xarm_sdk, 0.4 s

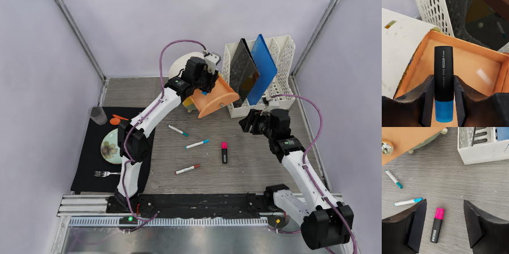R 305 -210 188, 82 34 -46, 18 -92 -36, 54. L 475 -59 252, 68 -56 -47, -63 -78 0, 26. Camera -160 8 963, 50 3 -87, 0 -100 -3
right.set_servo_cartesian([304.9, -209.5, 188.4, -142.0, -54.7, -21.4])
right.set_gripper_position(522)
left.set_servo_cartesian([475.3, -59.0, 252.4, 179.5, -61.7, -38.7])
left.set_gripper_position(252)

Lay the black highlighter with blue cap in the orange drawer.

right.set_servo_cartesian([232.1, -170.5, 106.5, -169.9, -45.2, -7.5])
right.set_gripper_position(534)
left.set_servo_cartesian([474.2, -57.5, 209.8, 178.9, -61.7, -38.1])
left.set_gripper_position(0)
